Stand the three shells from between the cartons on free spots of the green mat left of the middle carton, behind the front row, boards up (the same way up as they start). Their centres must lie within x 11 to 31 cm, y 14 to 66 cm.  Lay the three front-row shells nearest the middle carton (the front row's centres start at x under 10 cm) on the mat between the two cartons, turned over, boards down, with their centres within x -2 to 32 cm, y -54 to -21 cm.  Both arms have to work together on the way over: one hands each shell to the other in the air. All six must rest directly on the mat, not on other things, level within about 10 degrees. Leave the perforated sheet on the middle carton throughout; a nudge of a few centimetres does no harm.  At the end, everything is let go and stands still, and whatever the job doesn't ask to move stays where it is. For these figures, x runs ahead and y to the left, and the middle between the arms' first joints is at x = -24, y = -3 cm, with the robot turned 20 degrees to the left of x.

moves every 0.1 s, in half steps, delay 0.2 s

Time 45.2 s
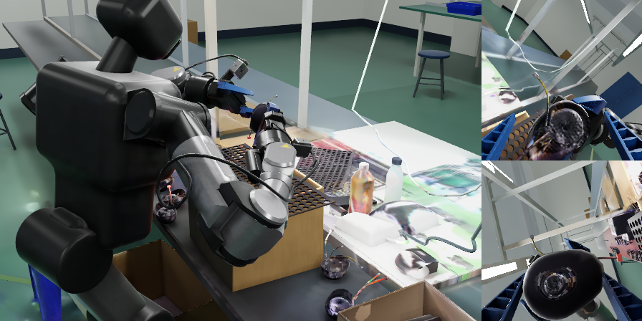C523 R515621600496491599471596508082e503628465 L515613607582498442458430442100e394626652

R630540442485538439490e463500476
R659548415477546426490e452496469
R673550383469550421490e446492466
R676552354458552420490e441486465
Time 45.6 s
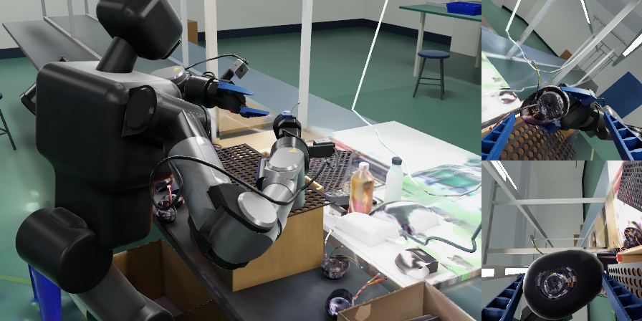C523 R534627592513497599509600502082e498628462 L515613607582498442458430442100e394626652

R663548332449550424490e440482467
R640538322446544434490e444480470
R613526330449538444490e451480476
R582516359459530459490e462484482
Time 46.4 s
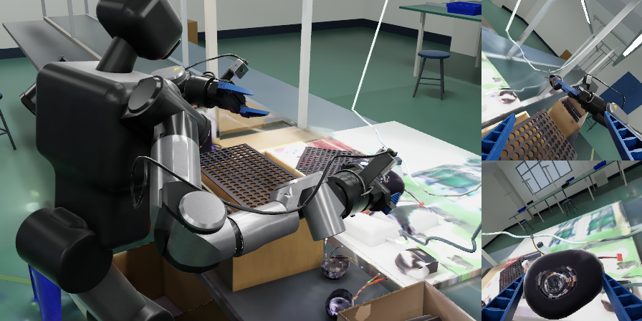C523 R582640540565515575563545437082e481623453 L515613607582498442458430442100e394626652

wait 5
R490520499492496499490e496498498
R460576499468486498490e491484491
R414648492441472499490e484464482
R366698476423456499490e479446478
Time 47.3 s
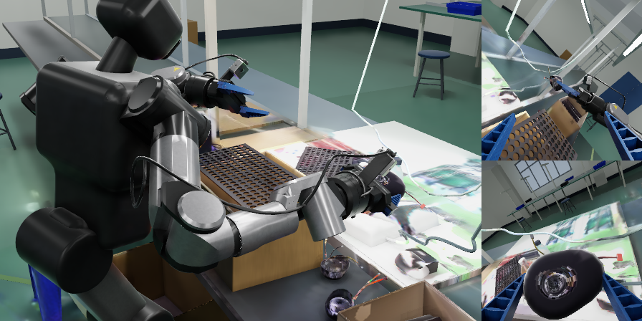C523 R580646538563522575566537434082e480620451 L515613607582498442458430442100e394626652

R329716448418444504490e477438477
R305702420420438507490e480434480
R304666408433438510490e482438484
R329618416451448514490e487448489
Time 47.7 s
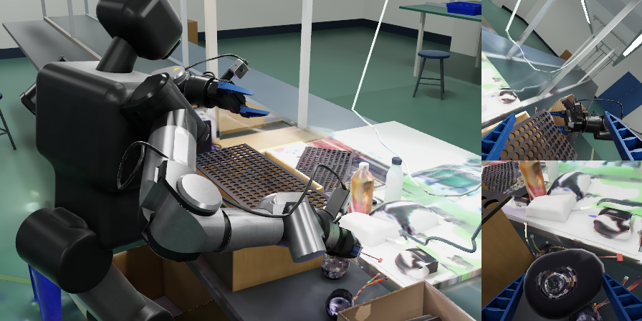C523 R548686528535563569588502453082e476611448 L515613607582498442458430442100e394626652

R388568443471468511490e493466495
R453526475489488505490e498486498
R487504495
R496500500
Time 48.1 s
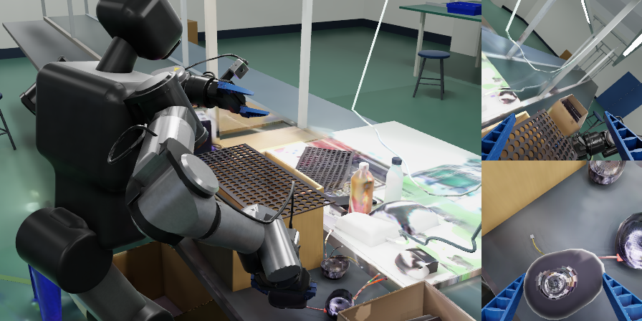C523 R525702516515580558597499476082e474603446 L515613607582498442458430442100e394626652

R496500502
R496500502
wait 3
R498512502
R500524504
R503530506
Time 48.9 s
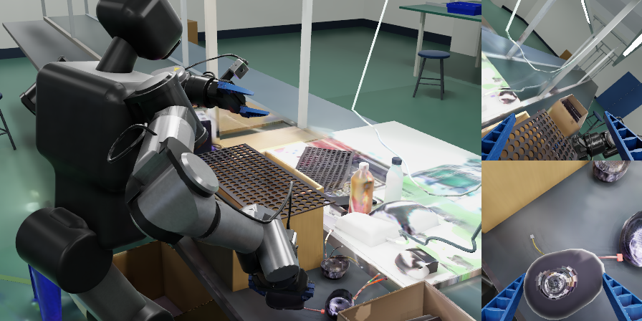C523 R525703516514580558597499477082e474603446 L515613607582498442458430442100e394626652

R503522506
R502522504
R504526504
R503528506
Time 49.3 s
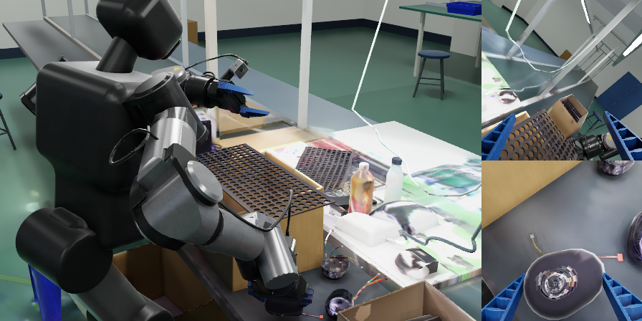C523 R524708517514580558597499477082e476607447 L515613607582498442458430442100e394626652

R503528508
R503530506
R502520504
R502508502500500500520
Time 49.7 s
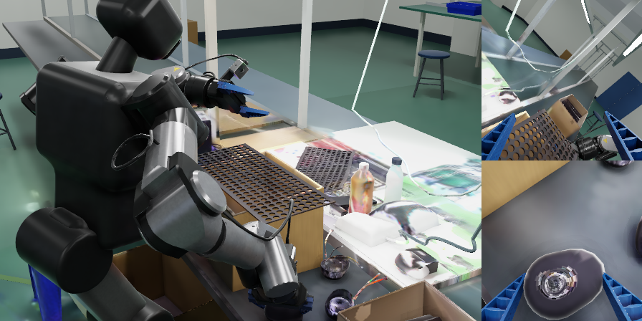C523 R525713518514580558597499477082e477611448 L515613607582498442458430442100e394626652

R502502502500500500520
R502502500500500500517
hold
hold
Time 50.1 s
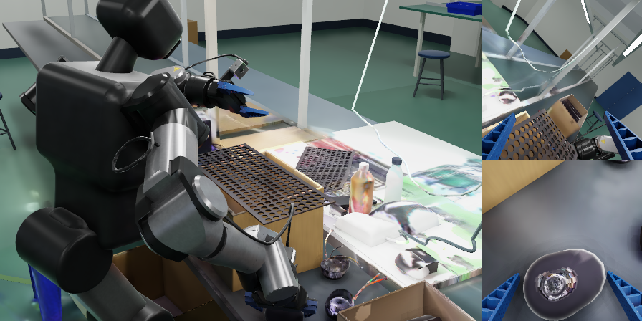C523 R525715518514580558597499477099e477613448 L515613607582498442458430442100e394626652

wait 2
R500488496
R497478492
R499472490
R499470490
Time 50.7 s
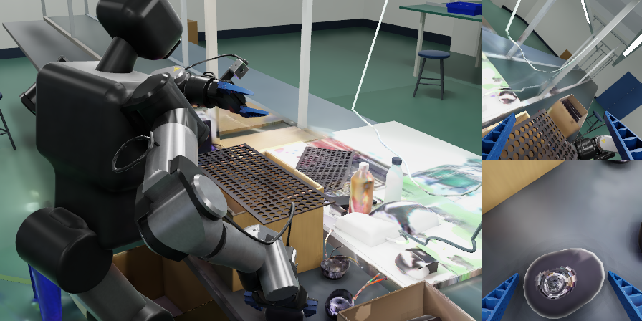C523 R525714518514580558597500477100e477612448 L515613607582498442458430442100e394626652

R499472492
R499474492
R497472490
R499472490
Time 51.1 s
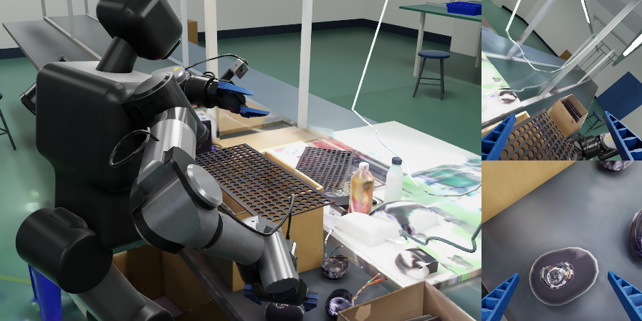C523 R524708516514580558597500477100e475607447 L515613607582498442458430442100e394626652

R499472490
R499474490
R499484494
R500494498
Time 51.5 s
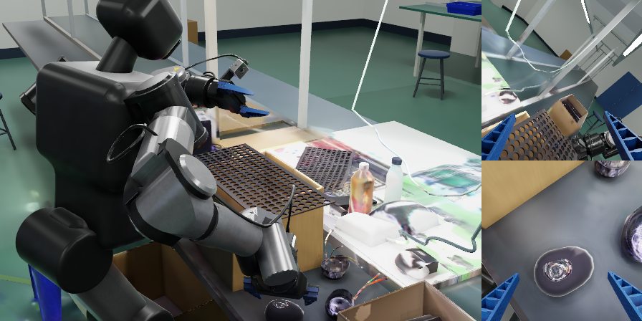C523 R524702514514580558597500477100e473603446 L515613607582498442458430442100e394626652

hold
hold
R537496504509516493500e484522502
R615496499530554482500e459570511
R661504479546582476500e447610524
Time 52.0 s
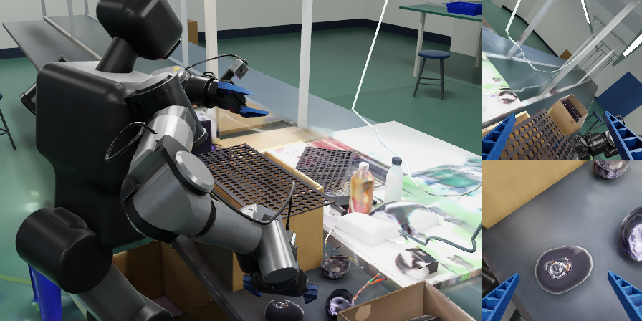C523 R525701514516580558597499475100e471604446 L515613607582498442458430442100e394626652

R623514469536570484500e457596529
R550512484516532496500e482548516
R512502501504506500500
hold
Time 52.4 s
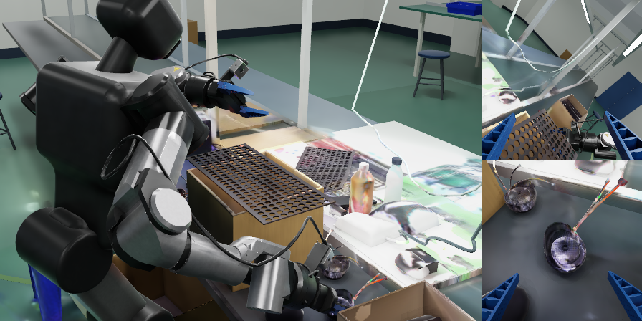C523 R549702510551561560577499436100e464619450 L515613607582498442458430442100e394626652

hold
hold
R507508505500500500485
R514516512500500500485
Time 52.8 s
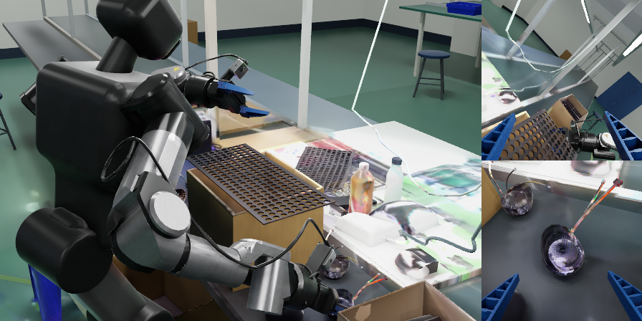C523 R550702511552561560576500435100e464621450 L515613607582498442458430442100e394626652

R515520520500500500491
R515518520
R510514515
R512514515
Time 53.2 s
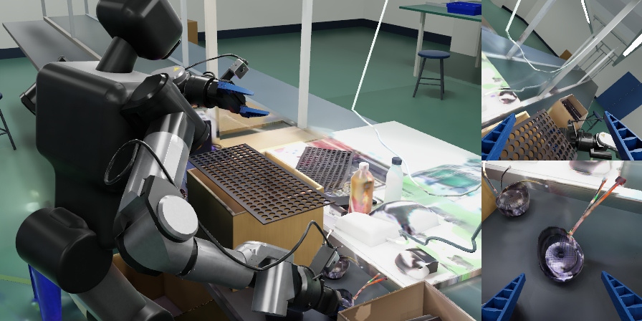C523 R552705513552561560576499435086e466622451 L515613607582498442458430442100e394626652

R512516517
R515518520
R515520520
R510512513
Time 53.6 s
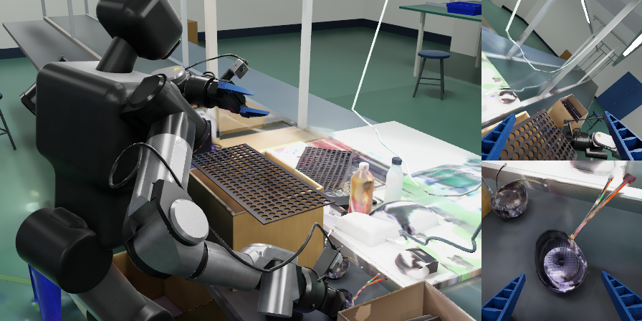C523 R555708516552561560576499435086e470625452 L515613607582498442458430442100e394626652

R510512513
R512516515
R512514517
R505508509500500500460
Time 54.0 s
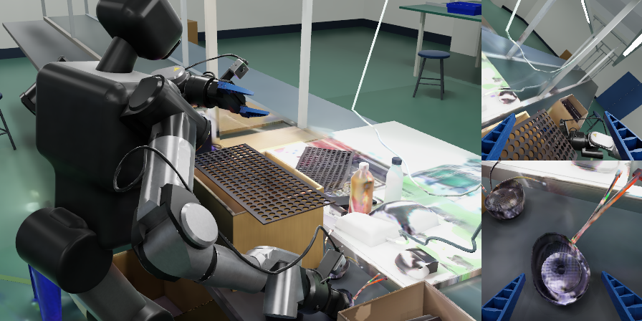C523 R557711519552561560576499435086e474627453 L515613607582498442458430442100e394626652

R500504502500500500460
R498502500500500500460
R500502500500500500460
R500502500500500500460
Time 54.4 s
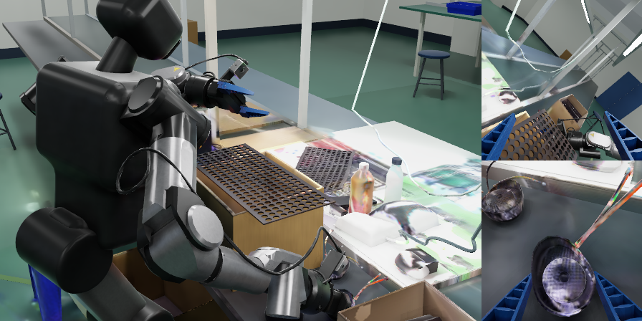C523 R559712520552560560576499435067e476628454 L515613607582498442458430442100e394626652

R500502500500500500460
R498490496
R495478495
R495470495
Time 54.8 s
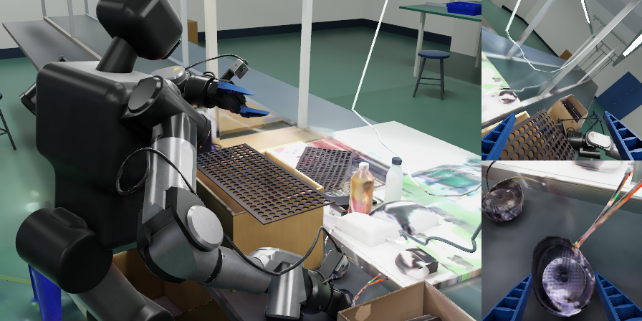C523 R558712521552560560576499435067e476628454 L515613607582498442458430442100e394626652

R495468495
R498480496
R498480496
R498472496
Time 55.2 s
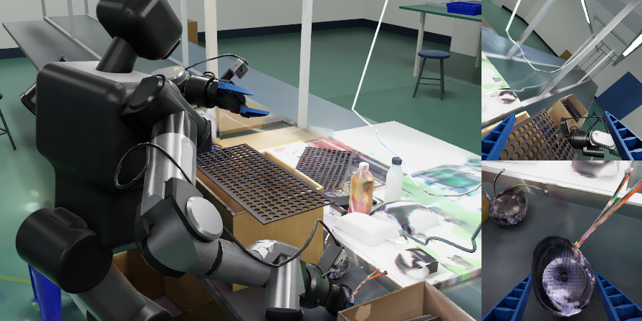C523 R557707519552561560576499435067e475623452 L515613607582498442458430442100e394626652

R497468494
R497470494
R498480498
R500490500
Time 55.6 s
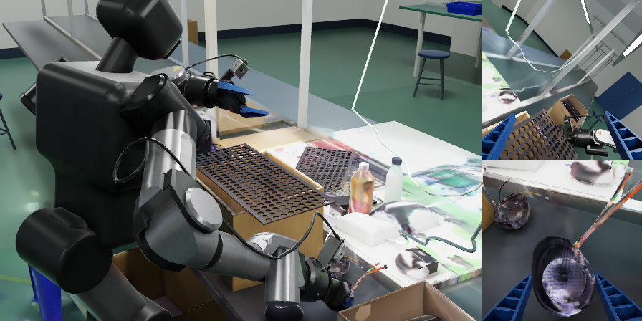C523 R557703518552561560576500435067e475619450 L515613607582498442458430442100e394626652

hold
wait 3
L497502492506504497500e502502498
L489506475519510492500e506504497
L481510456537516486500e510504497
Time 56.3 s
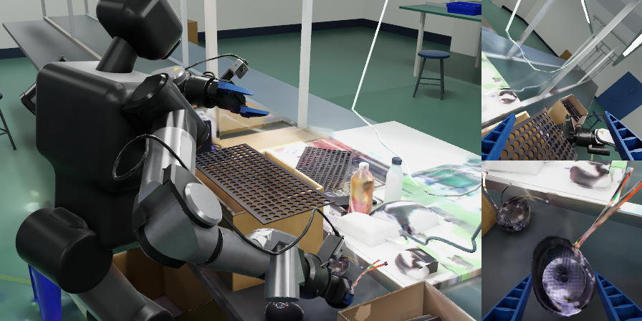C523 R556701518552561560576499434067e475616449 L514614607581499442457431442100e394626652

L473518443552520480500e514504496
L471526441563524474500e518504496
L470536449569526474500e520504496
L474540465571524473500e522504495
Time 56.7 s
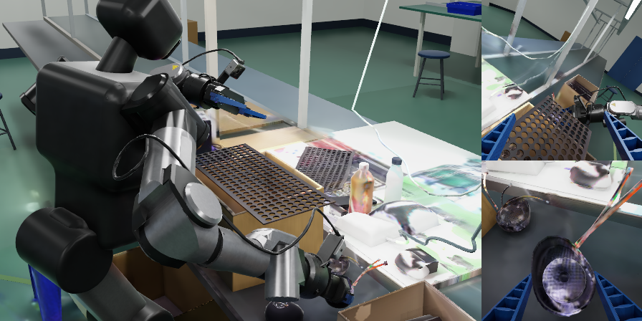C523 R556701518552560560576499435067e475616449 L510618598574510434443457430100e396626651

L480540482571522473500e520504496
L488536497566518476500e520502496
L495528509556512481500e518502496
L497520512543508487500e514502496
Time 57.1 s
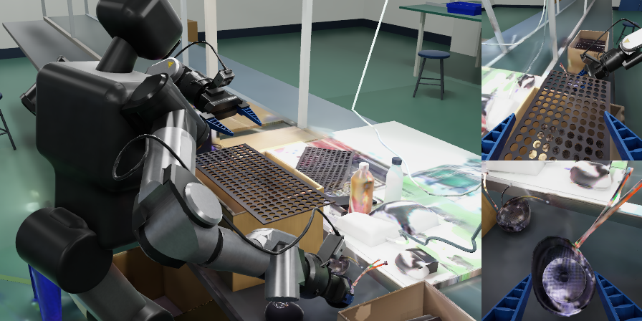C523 R556701518552560560576499435067e475616449 L505628592566533433427507432100e400627650

L501508508525506491500e508502497
L500500502509502495500e504500500
hold
hold
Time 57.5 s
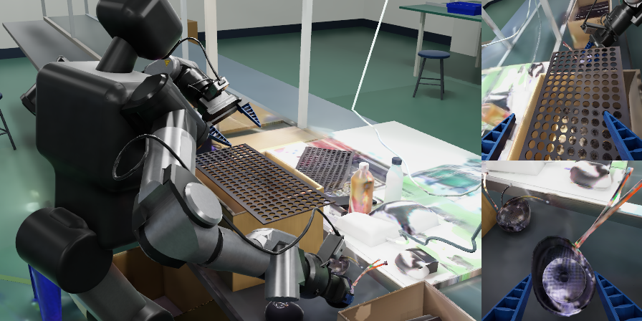C523 R556701518552560560576499435067e475616449 L504631595566544440426530441100e402627650

hold
hold
R521482522499492494490e522496501
R573428576502476480490e570494512
R623356638506460463490e616488527
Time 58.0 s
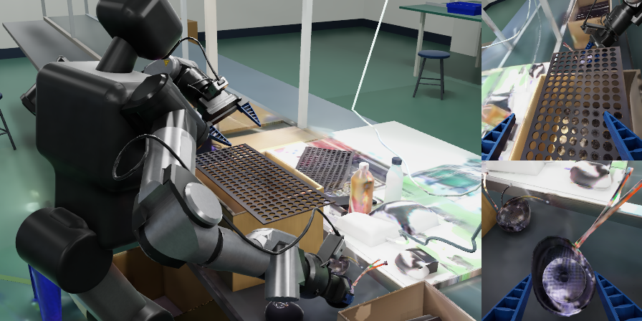C523 R557700519552560560576499435067e478616450 L504631594567544440426531441100e402627650

R638298675508452451490e636476540
R610288664507454453490e620466544
R566342613504470465490e579470535
R528428547504488483490e532486516
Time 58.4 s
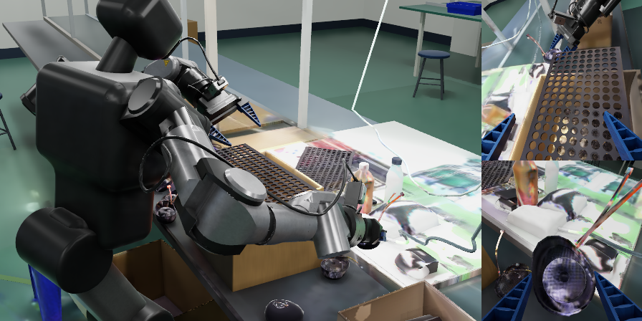C523 R580666550545544578589477462067e497612455 L504631594567544440426531441100e402627650

R505488509
R504504498
hold
hold
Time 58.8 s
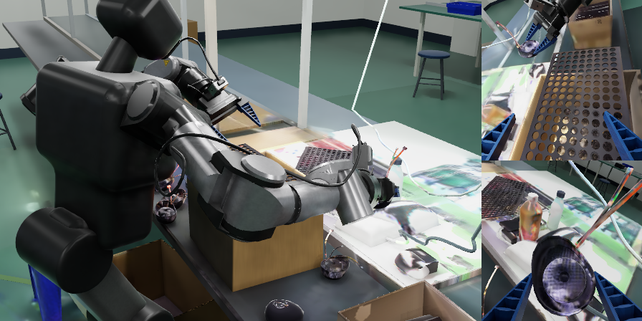C523 R584656556543539581589471466067e505609458 L504631594567544440426531441100e402627650

hold
R483488524500492500490e508490503
R434454586500470500490e530478515
R363416649496440500490e552462530
R298398667487420495490e566446545
R264404633478412488490e564430551
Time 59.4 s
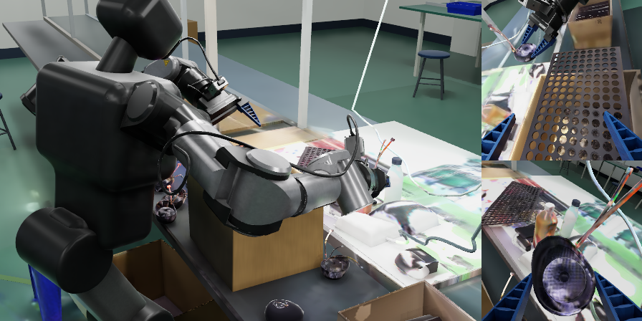C523 R574651567530540586594473480067e509606460 L504631594567544440426531441100e402627650

R263436574468416482490e554420552
R299468520461432476490e540420546
R355490485463450474490e525432537
R419498479478470481490e513456523
